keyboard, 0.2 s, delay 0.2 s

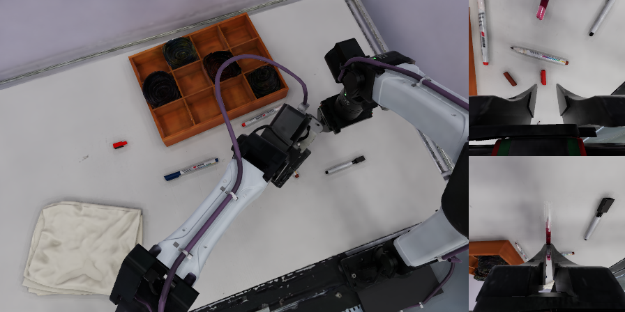R 219 699 276, 10 99 7, 34 3 -94, 9. L 90 698 171, 31 92 25, 71 -5 -70, 42. Camera 755, 0 96 27, 100 0 0

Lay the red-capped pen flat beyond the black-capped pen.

R> f5 x9 L> a1 w1
